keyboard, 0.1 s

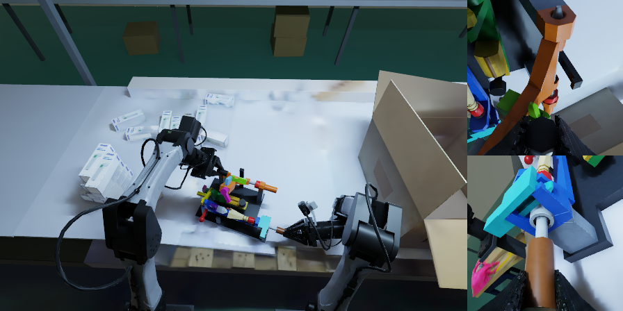R 174 790 297, -96 29 4, 25 72 65, 21. L -52 674 468, 58 80 14, 33 -38 86, 20. Camera 872, -1 78 62, 100 1 0

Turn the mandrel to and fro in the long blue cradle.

R> i3 l1 x21 L> x20
